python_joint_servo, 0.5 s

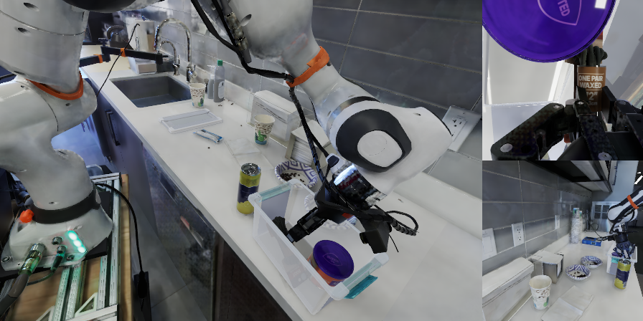R joints -36 29 9 -101 -7 100 -138, 448 -256 83, -47 19 -87, -83 -43 35, 20. Camera 188 -511 514, 36 74 -56, 92 -38 9
arm.servo_j([-0.626, 0.513, 0.153, -1.759, -0.115, 1.747, -2.409])
arm.gripper.move(0.020)

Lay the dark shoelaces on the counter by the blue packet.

arm.servo_j([-0.671, 0.572, 0.192, -1.659, -0.018, 1.601, -2.520])
arm.gripper.move(0.000)
